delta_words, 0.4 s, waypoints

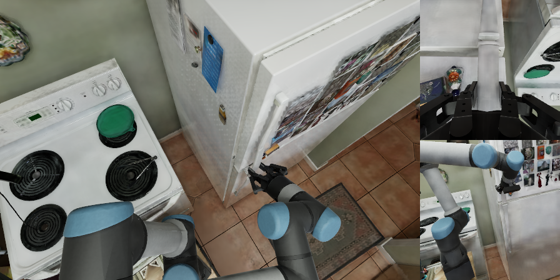R 159 754 229, -41 61 68, -86 0 -52, 30. Camera 1058, 0 91 41, 100 0 0

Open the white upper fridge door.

R right 23 near 30 cw 1 close 30
